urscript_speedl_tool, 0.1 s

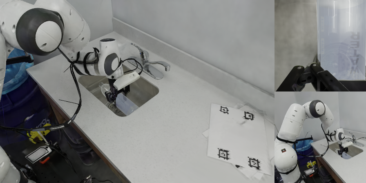R -89 784 722, 11 98 -17, -73 -4 -68, 66. Camera 690, 0 70 72, 100 0 0

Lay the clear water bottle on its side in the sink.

speedl(in_tool([-0.014, 0.008, 0.066, 0.00, 0.00, 0.00]), a=5)
rq_move(183)
